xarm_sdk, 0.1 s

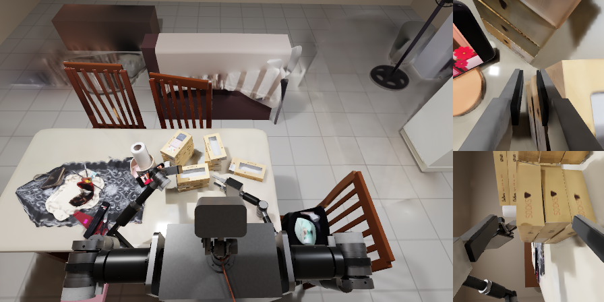R 500 24 87, 53 84 -6, -3 -5 -100, 71. L 555 266 95, 52 -9 -85, 10 -98 16, 11. Camera -132 4 1282, 57 -3 -82, -2 -100 2
right.set_servo_cartesian([499.8, 24.1, 87.3, -93.3, -0.2, -32.2])
right.set_gripper_position(732)
left.set_servo_cartesian([555.0, 266.4, 95.1, 169.4, -30.0, 10.9])
left.set_gripper_position(116)

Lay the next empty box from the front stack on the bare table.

right.set_servo_cartesian([501.6, 27.4, 87.3, -93.0, -0.1, -32.2])
right.set_gripper_position(722)
left.set_servo_cartesian([556.9, 252.3, 95.2, 169.1, -29.8, 10.9])
left.set_gripper_position(100)
